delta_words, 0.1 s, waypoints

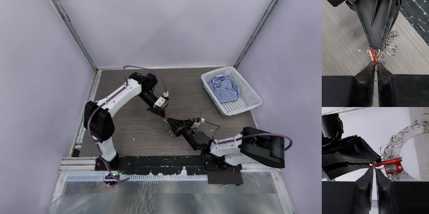R 31 679 307, -55 0 84, -19 97 -12, 6. L -3 670 329, 68 55 -48, -59 2 -81, 6. Camera 856, -2 87 49, 100 3 0

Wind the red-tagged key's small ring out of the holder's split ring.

R left 4 up 3 near 3 tipaway 1 ccw 2 tipleft 1 close 6 L left 5 up 1 near 3 tipnear 2 ccw 1 close 6
